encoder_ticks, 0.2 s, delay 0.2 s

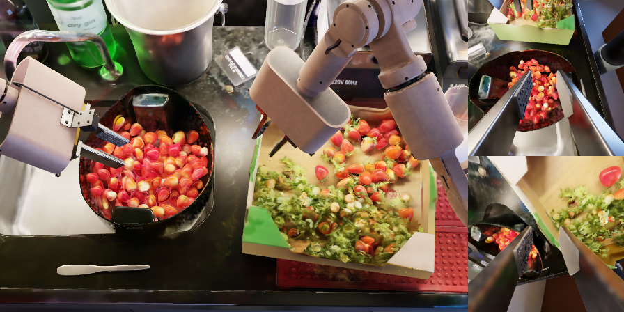R joints -33 97 64 -67 33 110 84, 495 -58 116, 4 27 -96, -73 -65 -21, 35. L joints -133 -72 120 -98 -74 97 43, 458 195 164, -6 -66 -75, -100 9 1, 32. Camera 66 18 896, 46 -2 -89, -4 -100 0
1669,3150,2779,1282,2428,3300,3000,35,540,1224,3415,928,1201,3154,2535,32

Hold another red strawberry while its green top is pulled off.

1635,3134,2832,1214,2328,3407,3410,37,530,1154,3472,950,1257,3100,2490,33
